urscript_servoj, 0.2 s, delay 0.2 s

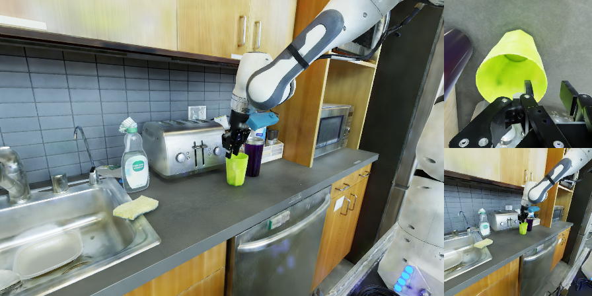R joints 1 -3 12 -139 -9 150 9, 532 121 258, 26 -2 -96, -19 98 -7, 36. Camera -28 616 494, 75 -60 -28, -62 -79 4
servoj([0.0235, -0.0501, 0.2159, -2.4179, -0.1501, 2.6175, 0.1509])
rq_move(148)

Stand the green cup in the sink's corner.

servoj([0.0164, 0.0061, 0.2148, -2.4185, -0.1845, 2.6711, 0.1757])
rq_move(147)
